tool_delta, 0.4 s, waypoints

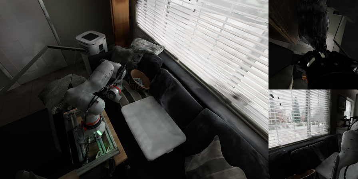R -447 1038 1005, -88 -8 47, -7 -95 -29, 24. Camera 1257, 0 73 68, 100 0 0

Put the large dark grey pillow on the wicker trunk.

R514482513502497500476
